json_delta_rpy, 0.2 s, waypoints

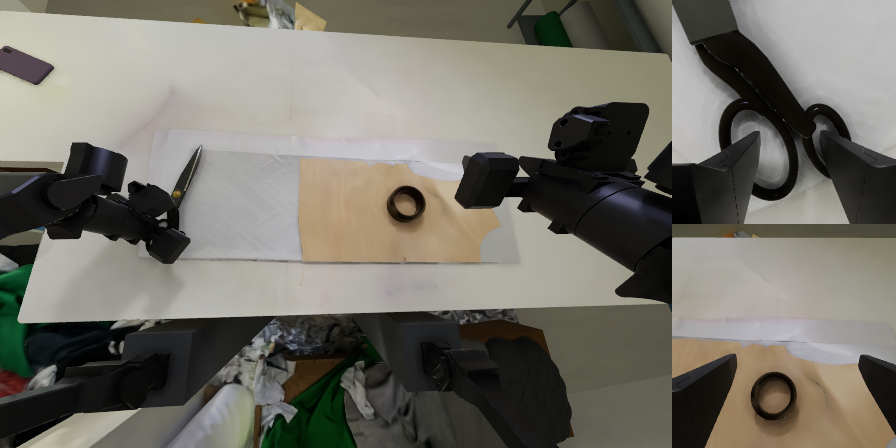R 347 -302 273, 75 3 -66, 3 -100 -2, 86. L 286 314 20, -3 -1 -100, -53 -85 2, 41. Camera 193 -45 539, 23 -7 -97, -2 -100 7

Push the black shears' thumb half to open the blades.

{"right": {"position": {"x": 0.0, "y": 0.1, "z": 0.0}, "rotation": {"roll": -0.1, "pitch": 0.0, "yaw": 0.0}}, "left": {"position": {"x": 7.5, "y": -9.9, "z": -1.1}, "rotation": {"roll": 0.0, "pitch": 0.3, "yaw": 3.7}, "grip": 0.72}}
